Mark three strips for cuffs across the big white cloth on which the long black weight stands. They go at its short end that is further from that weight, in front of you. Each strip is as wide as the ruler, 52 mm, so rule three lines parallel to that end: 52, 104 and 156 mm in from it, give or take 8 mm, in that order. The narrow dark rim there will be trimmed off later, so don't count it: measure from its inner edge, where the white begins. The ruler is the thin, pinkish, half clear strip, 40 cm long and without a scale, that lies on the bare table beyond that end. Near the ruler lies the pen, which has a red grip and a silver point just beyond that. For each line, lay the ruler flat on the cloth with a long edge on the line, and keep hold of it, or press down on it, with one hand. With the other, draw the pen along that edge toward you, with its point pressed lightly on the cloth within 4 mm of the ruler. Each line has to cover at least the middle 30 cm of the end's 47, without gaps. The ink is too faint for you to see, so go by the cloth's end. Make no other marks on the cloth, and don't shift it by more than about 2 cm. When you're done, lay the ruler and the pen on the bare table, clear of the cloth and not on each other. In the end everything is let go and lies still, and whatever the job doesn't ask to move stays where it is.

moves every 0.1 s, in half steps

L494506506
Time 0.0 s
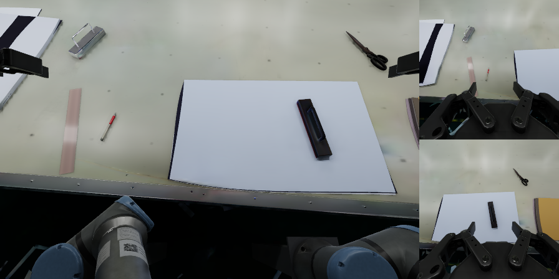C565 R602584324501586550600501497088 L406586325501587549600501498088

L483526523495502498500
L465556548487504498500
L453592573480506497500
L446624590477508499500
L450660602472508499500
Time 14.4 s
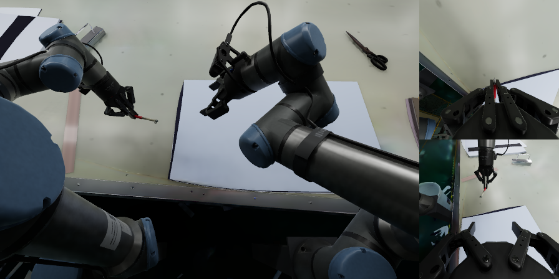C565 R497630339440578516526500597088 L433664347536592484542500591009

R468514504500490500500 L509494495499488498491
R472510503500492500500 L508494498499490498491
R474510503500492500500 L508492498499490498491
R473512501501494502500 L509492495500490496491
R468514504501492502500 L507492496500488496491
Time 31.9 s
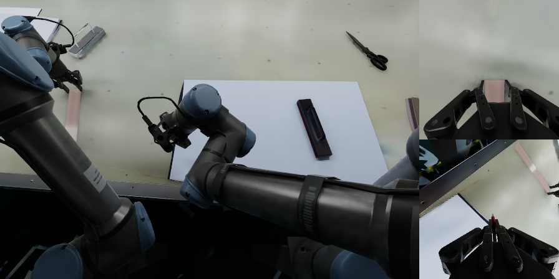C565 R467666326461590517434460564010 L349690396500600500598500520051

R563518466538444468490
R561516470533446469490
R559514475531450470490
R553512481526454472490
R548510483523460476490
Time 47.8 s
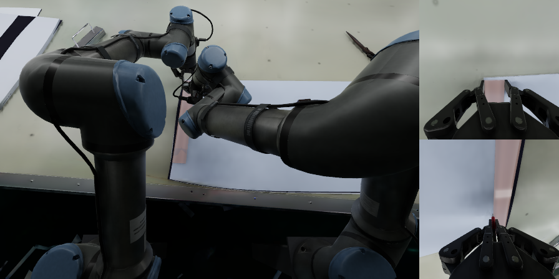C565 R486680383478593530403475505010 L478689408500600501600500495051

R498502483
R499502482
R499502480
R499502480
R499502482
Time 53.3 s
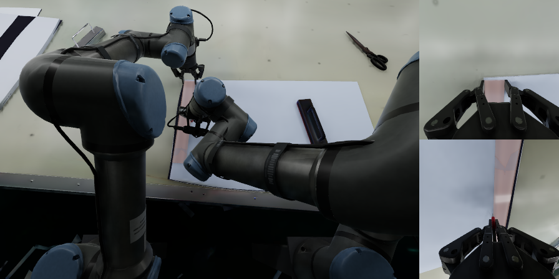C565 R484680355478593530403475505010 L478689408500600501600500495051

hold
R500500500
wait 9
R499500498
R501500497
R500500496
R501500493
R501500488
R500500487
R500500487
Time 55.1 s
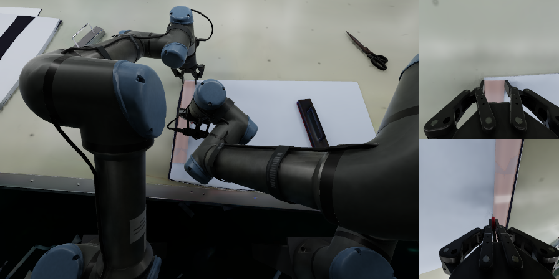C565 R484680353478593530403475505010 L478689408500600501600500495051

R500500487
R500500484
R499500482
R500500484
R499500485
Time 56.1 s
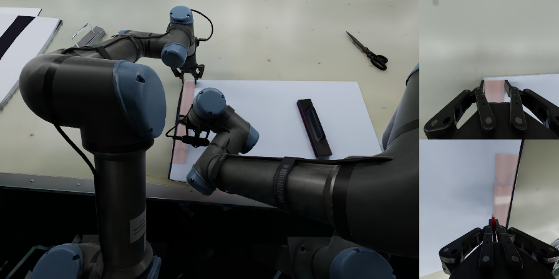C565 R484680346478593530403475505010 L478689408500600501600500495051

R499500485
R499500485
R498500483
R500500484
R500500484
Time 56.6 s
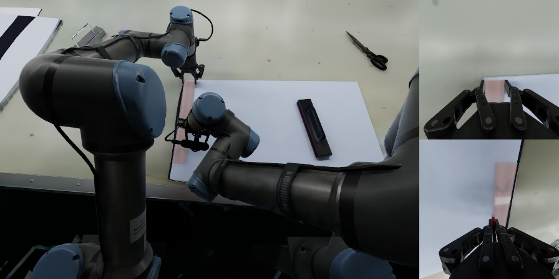C565 R484680343478593530403475505010 L478689408500600501600500495051

R500500484
R499500485
R499500485
R499500485
R500500484
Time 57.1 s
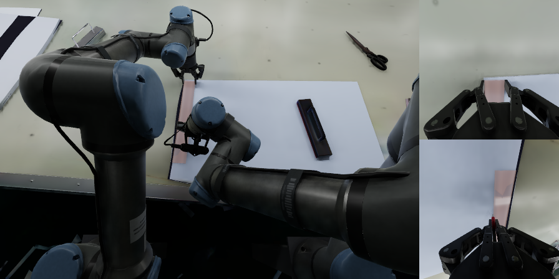C565 R484680339478593530403475505010 L478689408500600501600500495051

R500500484
R500500484
R499500485
R499500485
R499500485
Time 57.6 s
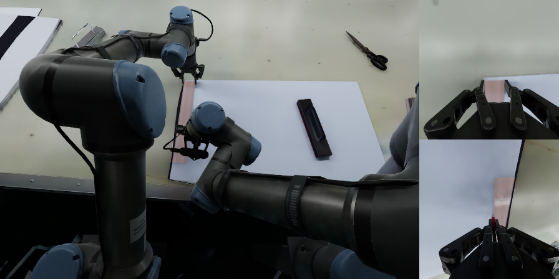C565 R484680336478593530403475505010 L478689408500600501600500495051

R500500484
R499502485
R499502485
R498502483
R501500481
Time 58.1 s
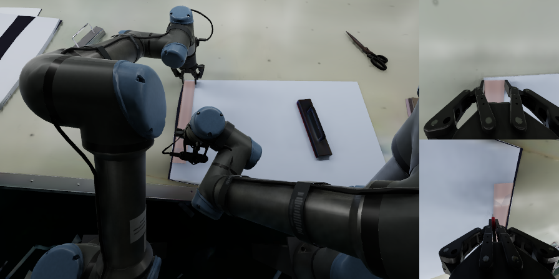C565 R483680333478593530403475505010 L478689408500600501600500495051

R501500481
R500500484
R499500485
R499500485
R500500484
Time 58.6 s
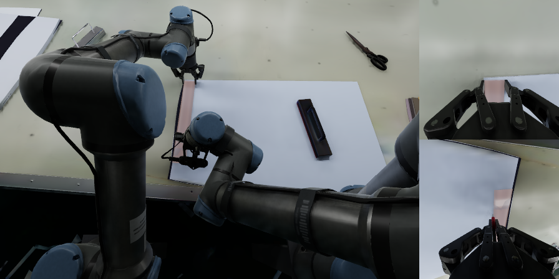C565 R483680330478593530403475505010 L478689408500600501600500495051

R500500484
R500500484
R499500485
R499502485
R499502485
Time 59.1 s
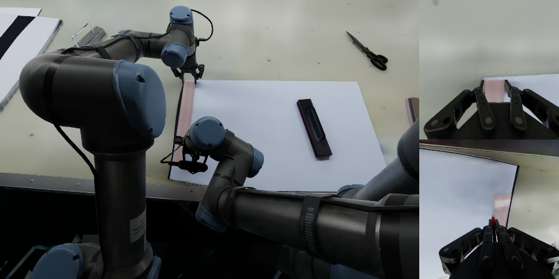C565 R483680326478593530403475505010 L478689408500600501600500495051

R500502484
R500500484
R500500484
R499500482
R499500482
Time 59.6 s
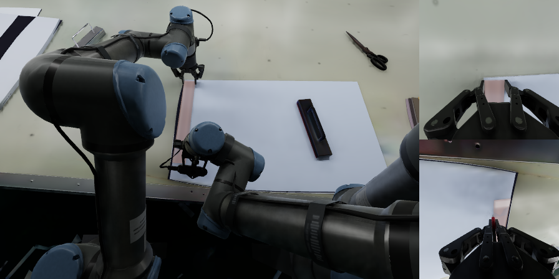C565 R483680323478593530403475505010 L478689408500600501600500495051

R500500484
R499500485
R499500485
R499500485
R500500484
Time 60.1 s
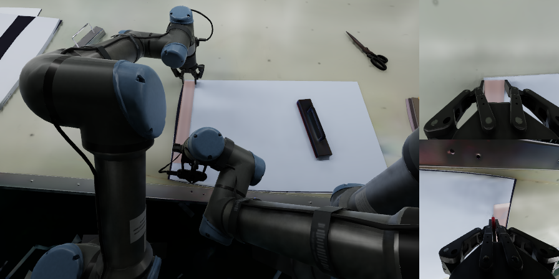C565 R483680319478593530403475505010 L478689408500600501600500495051

R500502484
R500502484
R499500485
R500500484
R500500484
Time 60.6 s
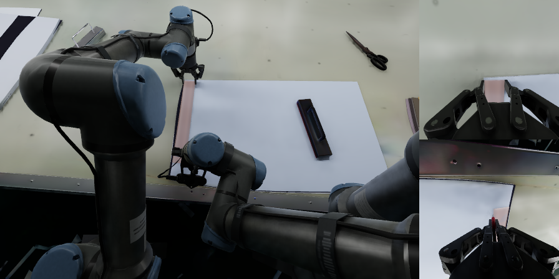C565 R482680316478593530403475505010 L478689408500600501600500495051

R500500484
R499500482
R500498487
R500494491
R500484496
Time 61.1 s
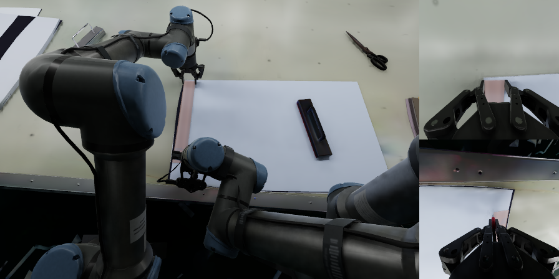C565 R483680313478593530403476505010 L478689408500600501600500495051

R499476498
R527460499
R554450498
R579442499
R579442499
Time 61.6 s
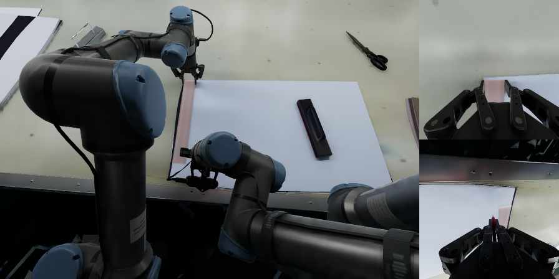C565 R492670312478593530403476505010 L478689408500600501600500495051

R552462499
R521484500
hold
R499502503
R500500500
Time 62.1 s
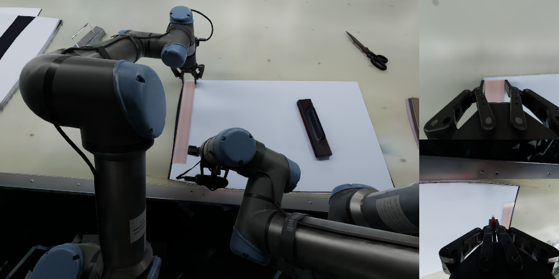C565 R497667312478593530403475505010 L478689408500600501600500495051

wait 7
L500496500
L500492500498500501490
L511492499
L522490499
L530494497
L521494500
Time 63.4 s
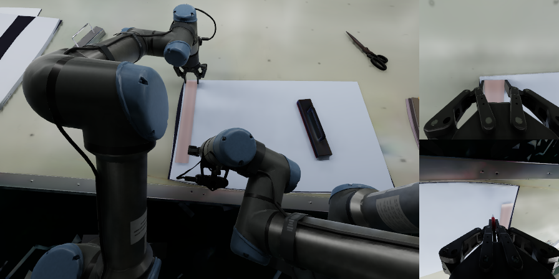C565 R497667312478593530403475505010 L481687408500600500600500495051

L518498499
L519498501
L522500499
L521498500
L520500499
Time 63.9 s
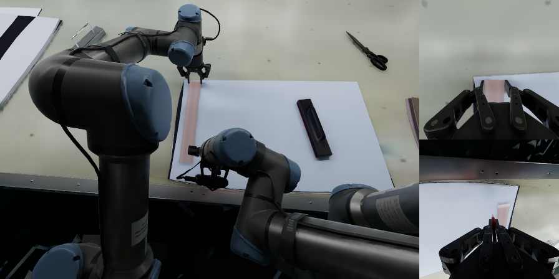C565 R497667312478593530403475505010 L485687408500600500600500495051

L518498499
L516500500
L513498500
L513500500
L509498500
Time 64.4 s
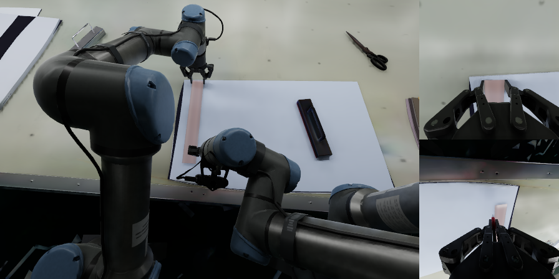C565 R497667312478593530403475505010 L487687408500600500600500495051

L510500502
L509500500
L512500501
L509500500
L509500500
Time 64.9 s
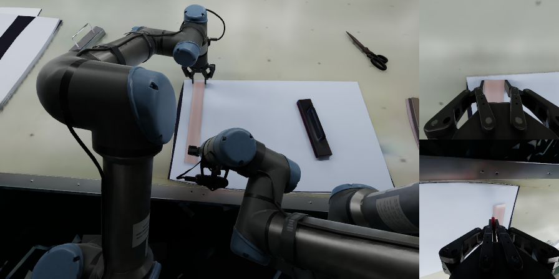C565 R497667312478593530403475505010 L489688408500600500600500495051

L507500501
L507500501
L507500501
L509500500
L507500501
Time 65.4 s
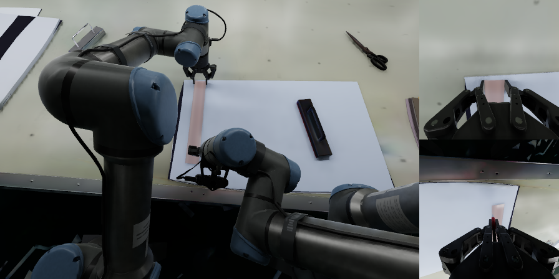C565 R497667312478593530403475505010 L490688408500600500600500495051

L504500500
L503502501
L503504501
L503504501
L503504501
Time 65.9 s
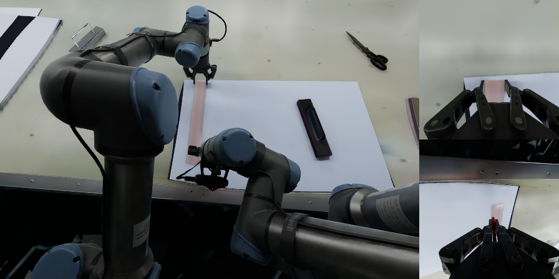C565 R497667312478593530403475505010 L490688408500600500600500495051

L503504501
hold
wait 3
R494498514
R479496554
R462494616499500498490
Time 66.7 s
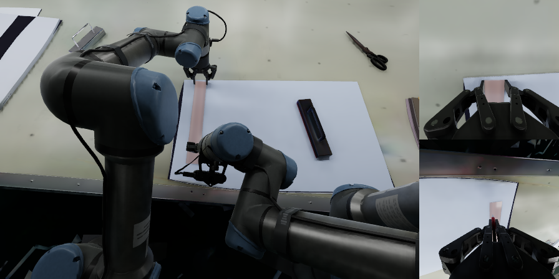C565 R494667318478593530403475505010 L491689408500600500600500495051

R459500681
R473512733
R501530765
R533542773
R560552756
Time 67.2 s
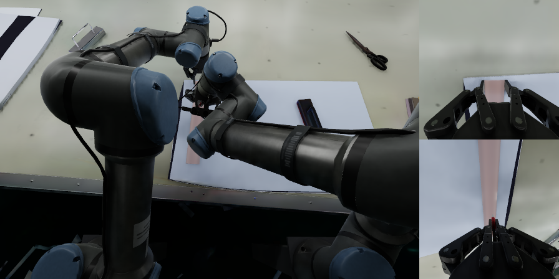C565 R493671371478593530403476505010 L491689408500600500600500495051

R570550707501500502490
R556538633
R531520558
R510506515
R503502501
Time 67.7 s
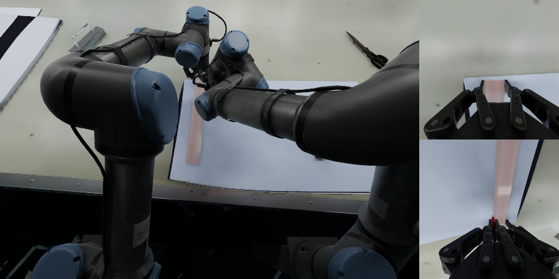C565 R501677394478593530403475505010 L491689408500600500600500495051

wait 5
R500504500
R498504501
R496504502
R496504502
R496504502
R496504502
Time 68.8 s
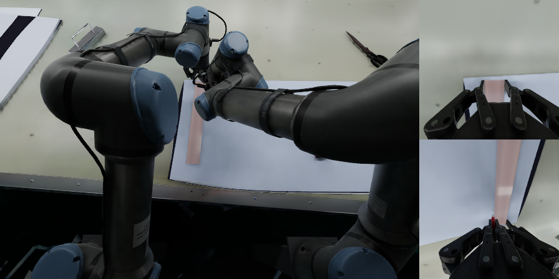C565 R501678394478593530403475505010 L491689408500600500600500495051

R495502503
R496502500
R496502500
R496504500
R494506501
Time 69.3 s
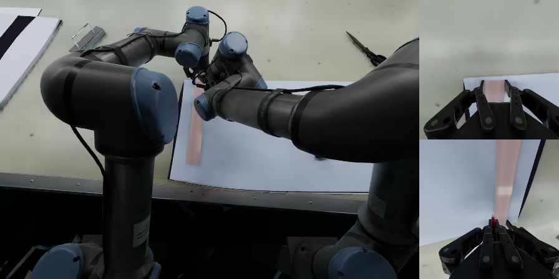C565 R501679395478593530403475505010 L491689408500600500600500495051

R494504501
R496504500
R496502500
R496504500
R496504500
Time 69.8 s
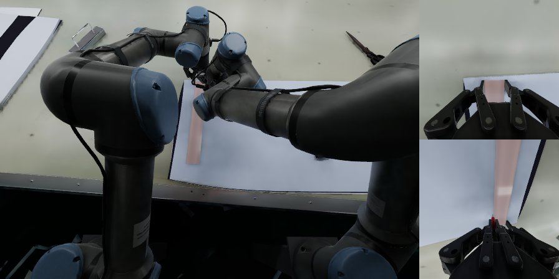C565 R500680395478593530403475505010 L491689408500600500600500495051

R497504499
R498502501
R498502501
R496504502
R496504502
R496504502
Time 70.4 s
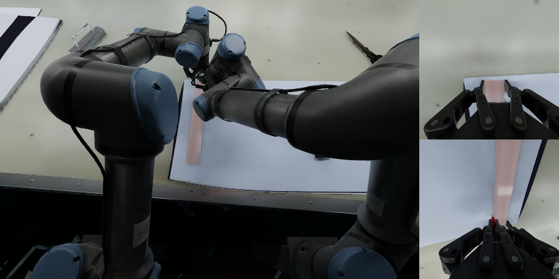C565 R500680395478593530403475505010 L491689408500600500600500495051

R500500500
hold
hold
hold
hold
R500500500
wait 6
R499500498
R501502497
R501502493
R500502491
R500502487
R500502487
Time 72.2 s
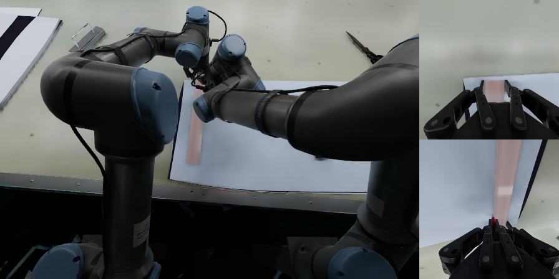C565 R500680394478592531403475505010 L491689408500600500600500495051

R498500483
R498500483
R497500481
R499500482
R498500483
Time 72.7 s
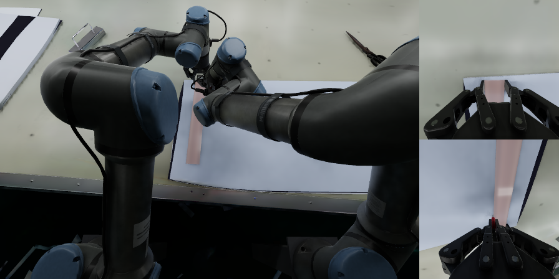C565 R500680391478593531403475505010 L491689408500600500600500495051

R498500483
R498500483
R498500483
R498500483
R498500483
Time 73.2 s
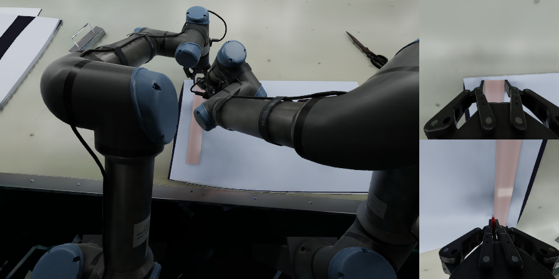C565 R499680388478593531403475505010 L491689408500600500600500495051

R498500483
R498500483
R498500483
R497500481
R498502483
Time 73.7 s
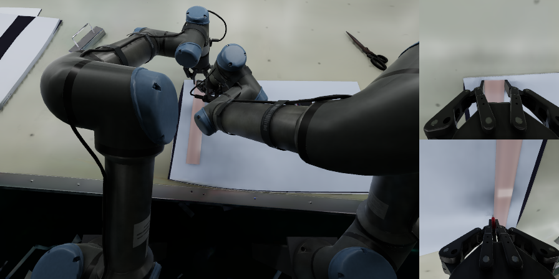C565 R499680384478593531403475505010 L491689408500600500600500495051

R498502483
R499502482
R499500480
R499500480
R498500483
